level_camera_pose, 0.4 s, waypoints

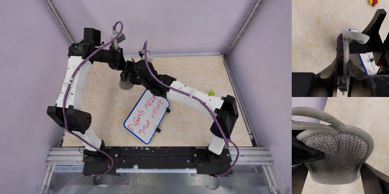R -108 583 461, -52 38 77, 79 56 25, 81. L -117 538 483, 77 54 32, 55 -34 -76, 11. Camera 861, -4 87 49, 100 4 0
R473646365448538577579556525081 L471635371577554532555466424011

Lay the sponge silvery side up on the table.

R473646364448539576579556526041 L471635370578554531555466424000
